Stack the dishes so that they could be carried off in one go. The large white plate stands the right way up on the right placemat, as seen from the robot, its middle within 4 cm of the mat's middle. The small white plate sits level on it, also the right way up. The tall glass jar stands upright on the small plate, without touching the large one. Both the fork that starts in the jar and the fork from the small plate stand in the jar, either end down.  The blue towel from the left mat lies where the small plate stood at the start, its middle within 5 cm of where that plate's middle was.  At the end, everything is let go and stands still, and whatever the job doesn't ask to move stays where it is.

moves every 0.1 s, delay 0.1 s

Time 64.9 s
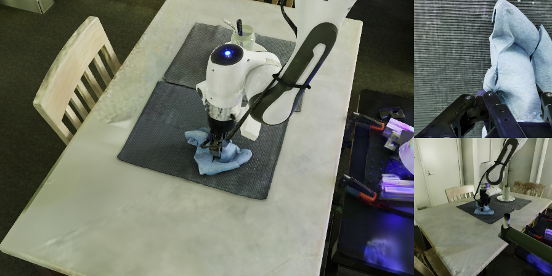C552 R511740429498600501471500404037e595593434

R507506496
R507506496
R507506496
R507506496
R507506496
R507506496
R507506496
R507505496
R507505496
R507498496
R507491497
R508474492499499498490
R509459486499497498490
R515455458499493498490
R520455434498490498490
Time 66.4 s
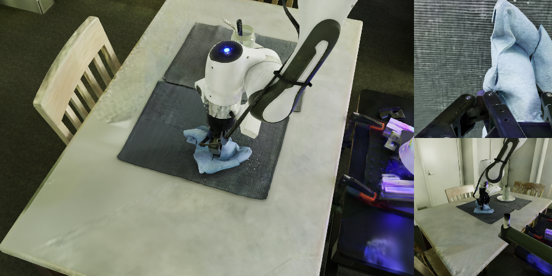C552 R510735427499600501472501404037e597591433

R526465416498486498490
R529475407499484498490
R530486406499484498490
R528492408500484498490
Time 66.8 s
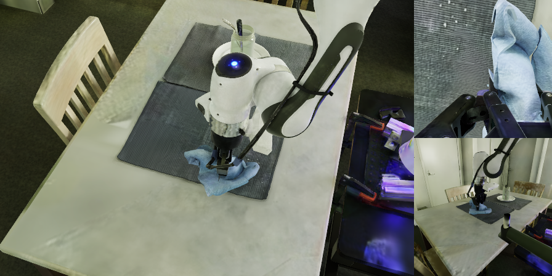C552 R514727403499600500487500401037e601586425

R524501421500486499490
R520507433501488499490
R513520455501492499490
R507530471500494499490
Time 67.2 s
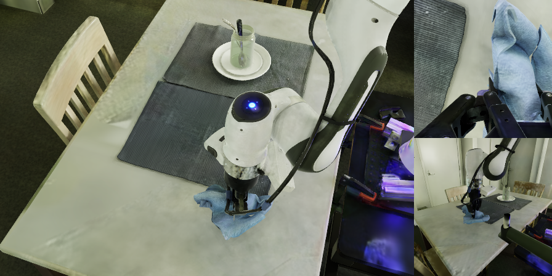C552 R521728377499600500502500400037e600586417

R500533487499497500490
R494532495
R492525499
R492517498
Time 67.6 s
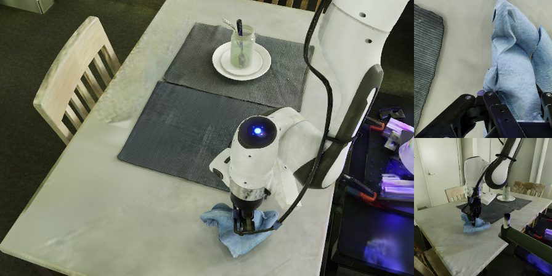C552 R524737373501600501506501400037e596590415

R492508496
R494504495
R496503495
R496504496
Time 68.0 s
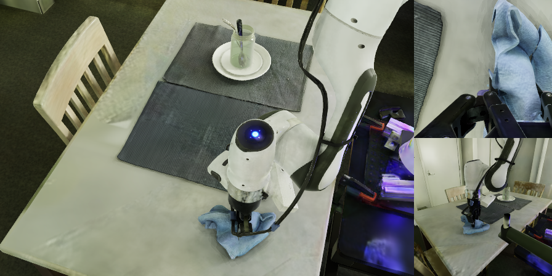C552 R523739373500600501505501400037e594592415

R497504496
R497504497
R498503497
R499503498
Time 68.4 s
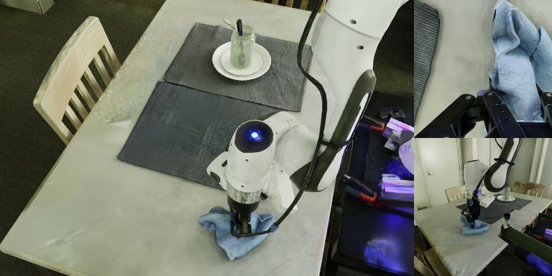C552 R522740372500600500505500400037e593592415

R500502499
hold
hold
R501501500500500499540
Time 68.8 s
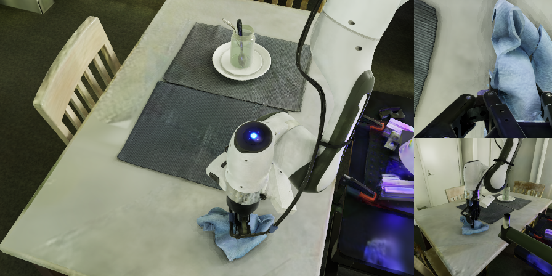C552 R522740372499600500505500400037e593593415

R501501500500500499540
R501501500500500499540
R501500500500500499540
R501498501500500500534
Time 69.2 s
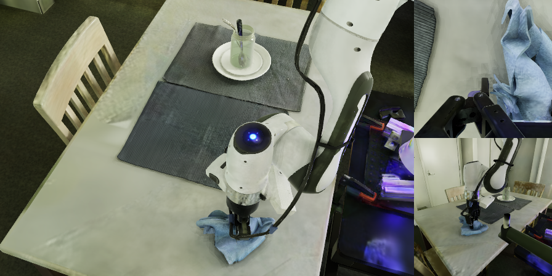C552 R522741372500600500505500400058e592593415

R500496501500500500525
R500495501500500500517
R500495501500500500508
R500495501
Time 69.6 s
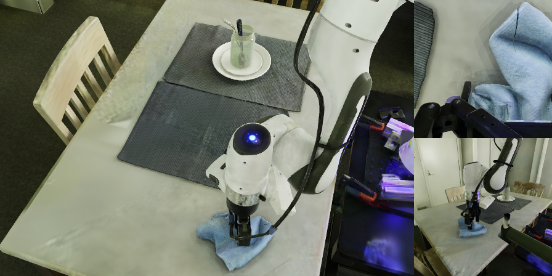C552 R522742372500600500505500400088e592594415

R500495501
R500495501
R500495501
R501495501
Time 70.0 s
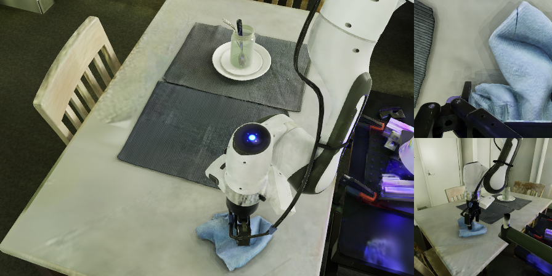C552 R522741372500600500505500400088e592593415

R501496502
R502497502
R503498501
R503499501
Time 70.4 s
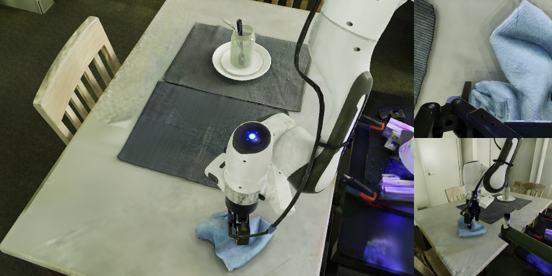C552 R521741372500600500505500400088e592593415

R503500501
R503500501
R502493501
R502486501
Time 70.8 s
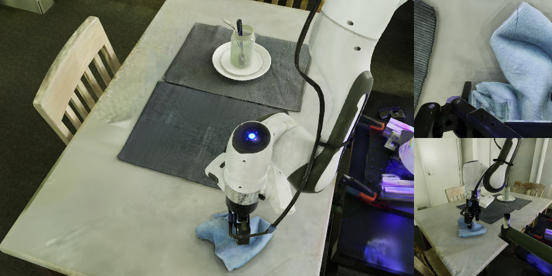C552 R522740372500600500505500400088e593593415

R501468501
R501453501
R501441502
R501436503
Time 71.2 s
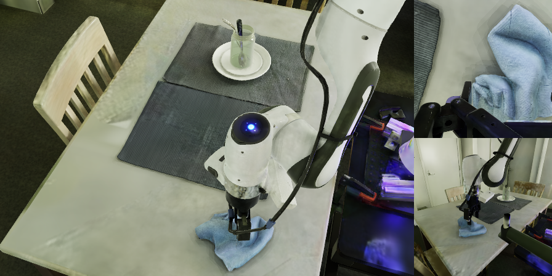C552 R522732371501600499505499400088e597589416

R502442503
R502451503
R502470503
R501486502
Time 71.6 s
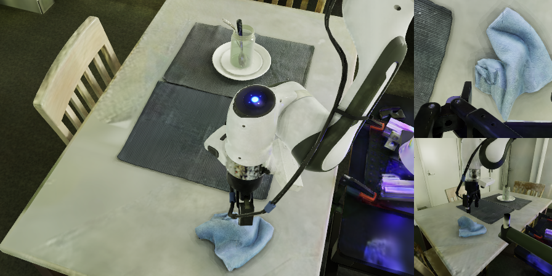C552 R522715372501600500505500400088e607581416

R500497502
hold
R498502500
R496500499
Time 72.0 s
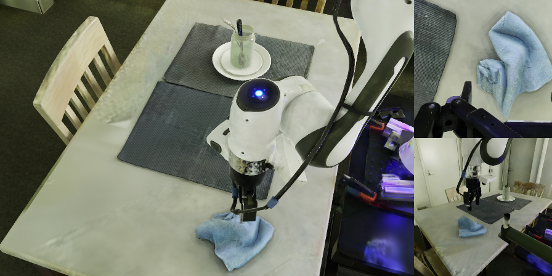C552 R523713372501600500505500400088e610580416

R496500498
R496500498
R496500498
R496500498
R496500498
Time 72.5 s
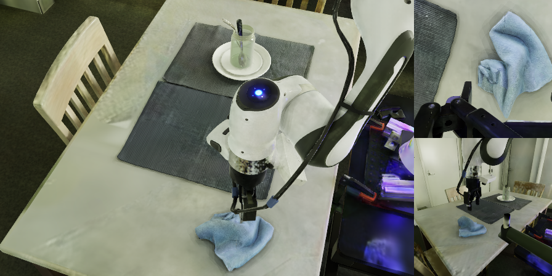C552 R523713373501600500505500400088e610580416

R497500498
R498501499
hold
hold
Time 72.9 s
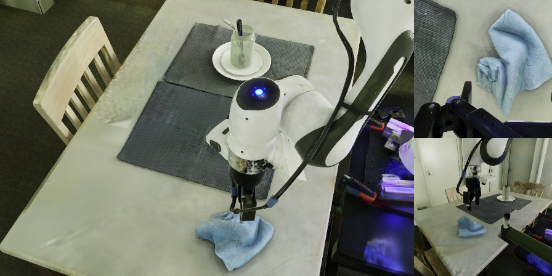C552 R522713372500600500505500400088e610580416

hold
hold
hold
hold
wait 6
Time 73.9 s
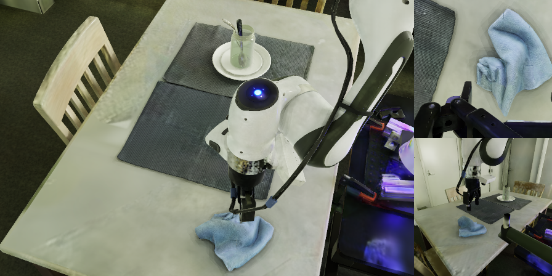C552 R522713372500600499505499400088e609580416

hold
hold
hold
hold
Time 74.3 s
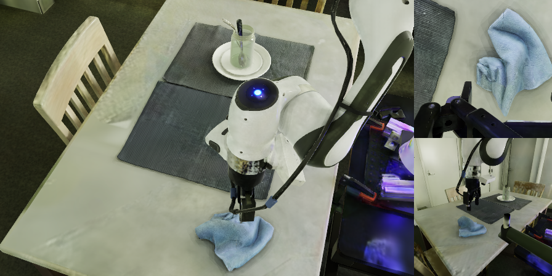C552 R522713372500600499505499400088e609580416

done
